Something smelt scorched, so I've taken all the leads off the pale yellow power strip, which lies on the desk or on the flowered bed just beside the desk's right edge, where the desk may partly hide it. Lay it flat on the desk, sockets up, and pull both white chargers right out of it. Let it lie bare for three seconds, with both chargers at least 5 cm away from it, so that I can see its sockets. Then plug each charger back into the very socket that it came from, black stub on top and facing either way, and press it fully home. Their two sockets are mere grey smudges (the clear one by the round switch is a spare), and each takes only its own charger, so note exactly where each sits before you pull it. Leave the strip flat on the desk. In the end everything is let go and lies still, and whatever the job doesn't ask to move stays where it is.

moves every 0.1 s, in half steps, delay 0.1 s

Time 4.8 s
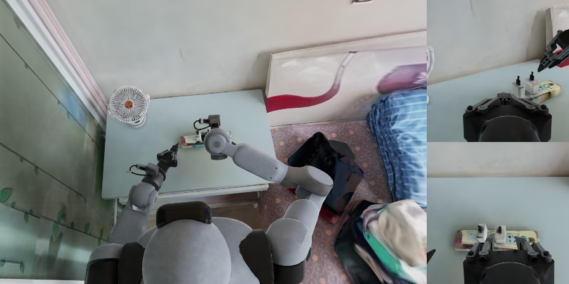C564 R489789401492583555599500514043e577742324 L456791389537534587592500461000e404770237

R488508505498502498500e497470528 L505504514500502502500
R493506507e503458534 L503502510500502502500
R495500513498500498500 L503502510500502502500
R495506507 L505502510500504502500
R493504507498502498500e496468524 L505504510
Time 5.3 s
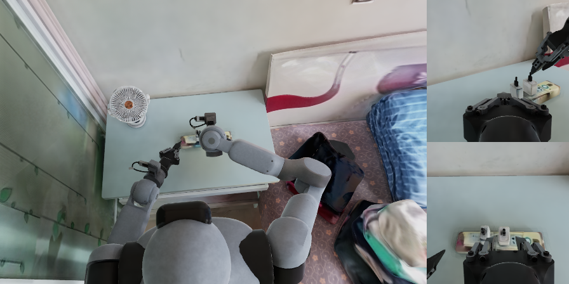C564 R486791402493584553599500513043e575737329 L459792392539534585591500459000e403770240

R494504503e500470520 L499502506
R503498508
R504502502
hold
hold
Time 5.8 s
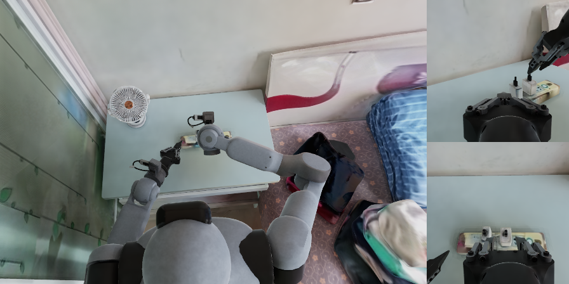C564 R485791403494585553599499512043e575734332 L459793392539535585591500458000e403771242

L496498502
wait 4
L510516517
L520532536
R500512504e507478511 L527546546498500498500
R499526510e505476512 L527550548
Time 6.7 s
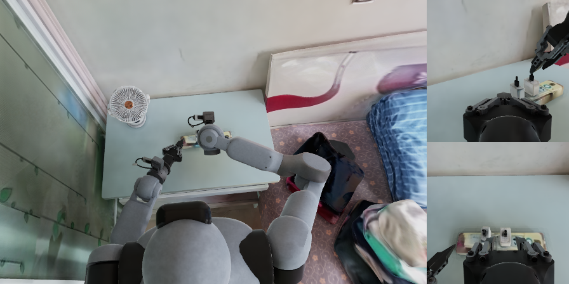C564 R485792403493585552599500512043e575734332 L461797399539534585591500458000e405772247

R505528512 L524546542
R503536512 L517544524
R497542514 L509540509
R499542510 L506538501e493498513
R500524504e500492504 L506520501e487496511
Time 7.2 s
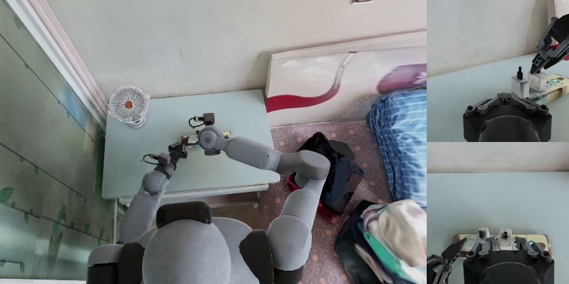C564 R485800407494585553599499512043e574732333 L465807405539534585591499459000e408773254

R500520504e503490506 L500516498
R501518508 L498514496
R503520508502500502500 L497518492
R496518504 L497518492
R502512500 L499516492
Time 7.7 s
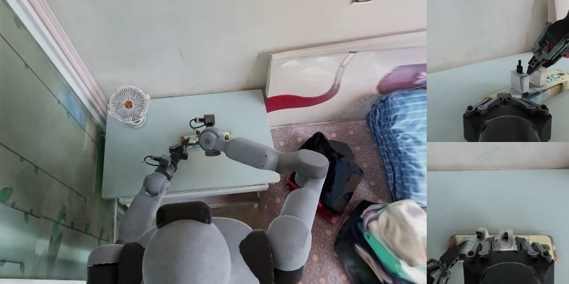C564 R485805408493584554599500513043e574732334 L465810404539534586591500459000e407773254

R500504500 L499520490
L499524488e488496499
L499528488e486496499
L499530488494500503500
L499530488494500503500
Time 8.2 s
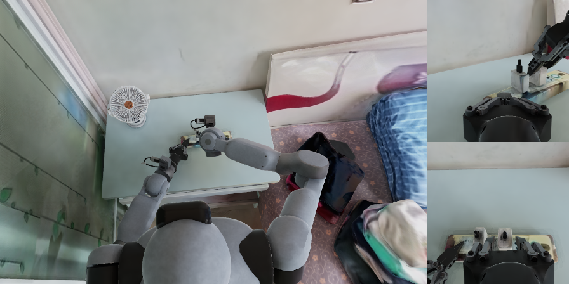C564 R485805408493584553599500513043e574732334 L465810404539532586591500459000e405772254

Re499492506 L499528488494500503500
Re499492506 L499528488494500503500
L499530488494500503500
L499530488494500503500
L499528488492500503500
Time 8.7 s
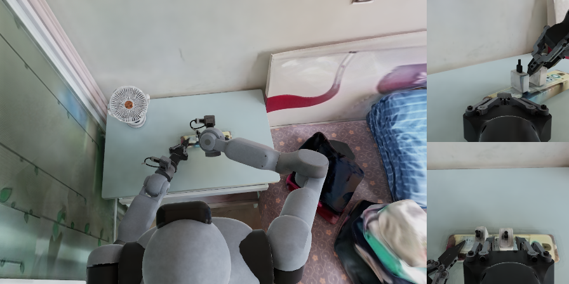C564 R485805408493584553599500513043e574731334 L465810404539532586591500459000e405772255

L499528488492500501500
L499528488494502501500
L499528488494502503500
L499530488494500503500
L499530488494500503500
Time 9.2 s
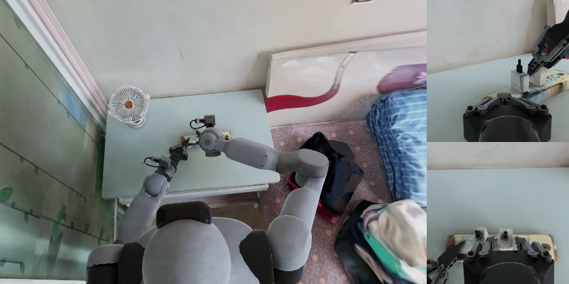C564 R485805408493584553599500513043e574731334 L465810404539532586591500458000e405772255

L499528488494500503500
R500500500500500500460 L499528488494500503500
R500500500500500500460 L499530488494500503500
R500500500500500500470 L499530488494500501500
R498500498500500500476 L499528488492500501500
R498500498500500500476 L499528486492500503500
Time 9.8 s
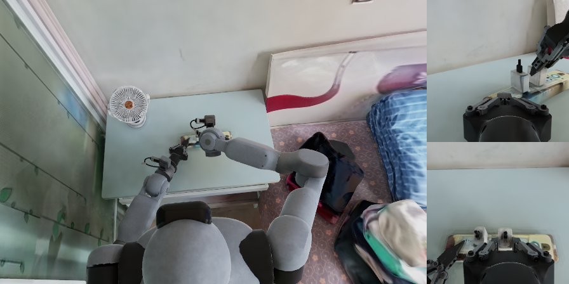C564 R485805408493584553599500512025e574731334 L465810404539532586591500459000e405772255

R498500498500500500476 L499528486494500503500
L499528488494500503500
L499530488494500501500
L499530488494500501500
L499528488494500503500
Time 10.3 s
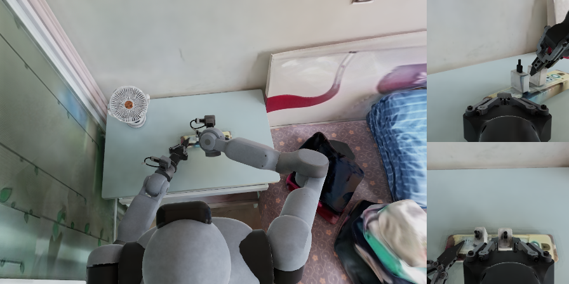C564 R485805408493584553599500512025e574731334 L465810404539532586591500459000e405772255

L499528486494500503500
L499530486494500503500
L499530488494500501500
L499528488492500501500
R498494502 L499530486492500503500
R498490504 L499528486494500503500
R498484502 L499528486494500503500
